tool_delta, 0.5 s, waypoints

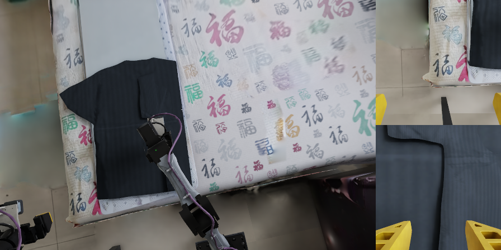R -113 1096 193, -6 91 40, 99 0 14, 46. L -497 874 -111, -8 89 44, 98 -1 20, 93. Camera 1200, 1 98 22, 100 -1 0

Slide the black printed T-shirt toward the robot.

R480502562498498501499
